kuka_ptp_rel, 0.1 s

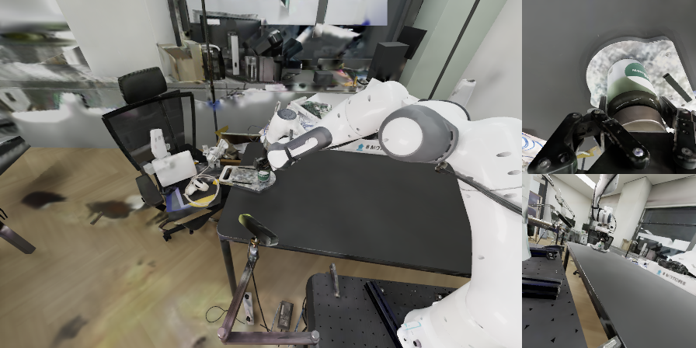R joints 30 45 12 -90 -16 155 10, 596 511 102, 27 22 -94, -64 76 0, 64. Camera -187 459 757, 74 7 -66, 10 -99 1

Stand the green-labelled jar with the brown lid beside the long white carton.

PTP_REL {A1 -1.66, A2 -1.50, A3 0.05, A4 -1.60, A5 0.33, A6 0.18, A7 0.16}
GRIP(24.5)
